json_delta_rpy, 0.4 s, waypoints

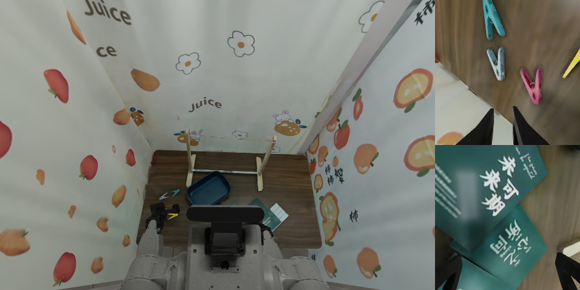R 274 -154 58, 52 14 -84, 85 1 53, 89. L 317 336 93, 56 15 -82, -79 -22 -58, 18. Camera 45 13 1304, 47 2 -88, 2 -100 -1

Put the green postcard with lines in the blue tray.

{"right": {"position": {"x": -43.4, "y": -27.6, "z": -12.8}, "rotation": {"roll": -13.7, "pitch": 8.0, "yaw": 4.7}}, "left": {"position": {"x": 0.0, "y": 0.1, "z": 0.2}, "grip": 0.21}}
